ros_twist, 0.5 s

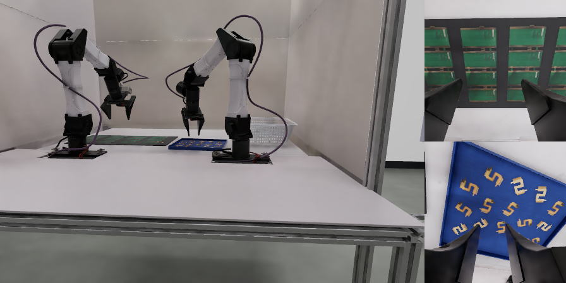R 224 -99 58, 37 7 -93, 27 -96 3, 38. L 334 289 118, 52 -1 -86, -2 -100 0, 94. Camera -890 -273 226, 98 8 -18, 8 -100 0

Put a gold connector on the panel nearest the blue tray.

right_twist: {linear: {x: -0.011, y: -0.077, z: -0.025}, angular: {x: 0.01, y: 0.01, z: 0.16}}
right_gripper: {position: 0.038}
left_twist: {linear: {x: 0.000, y: 0.000, z: 0.000}, angular: {x: 0.00, y: 0.00, z: 0.00}}
left_gripper: {position: 0.095}
